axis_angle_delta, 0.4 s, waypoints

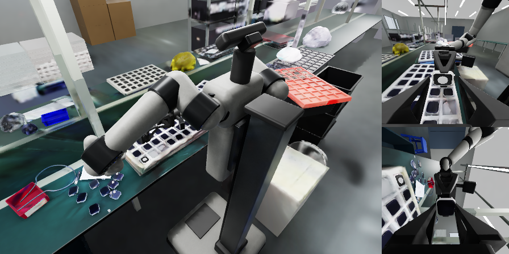R 334 106 205, 1 100 0, -1 0 100, 37. L 334 123 206, 0 -100 -1, -100 0 1, 60. Camera -308 476 791, 56 -52 -64, -68 -73 0

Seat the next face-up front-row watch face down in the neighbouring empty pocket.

right position: -0.1 0.0 0.0; rotation: -0.94 -0.15 0.32 0.3; gripper: 0.0
left position: 0.1 -0.4 0.1; rotation: 0.15 -0.92 0.36 0.4; gripper: 1.2
